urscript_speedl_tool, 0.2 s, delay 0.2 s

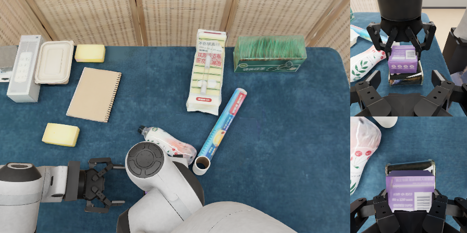R -53 784 97, 0 100 0, 5 0 -100, 59. L -146 743 84, 88 47 4, 5 0 -100, 85. Camera 865, 0 93 37, 100 -1 0

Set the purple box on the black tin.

speedl(in_tool([0.000, 0.000, 0.006, 0.01, 0.00, 0.00]), a=5) # right
rq_move(0) # right
speedl(in_tool([0.000, 0.000, 0.000, 0.00, 0.00, 0.00]), a=5) # left
rq_move(1) # left
